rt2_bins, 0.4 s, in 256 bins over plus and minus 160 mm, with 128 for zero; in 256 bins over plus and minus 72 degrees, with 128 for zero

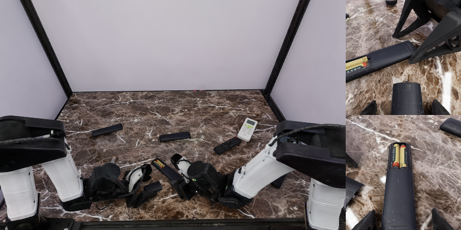R 191 -21 13, 54 61 -58, 75 -66 1, 64. L 153 75 13, 36 -80 -47, -91 -41 1, 64. Camera -174 -20 663, 73 3 -68, 4 -100 -1

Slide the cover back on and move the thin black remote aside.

0 128 128 128 128 128 128 80 130 128 127 130 129 128 80
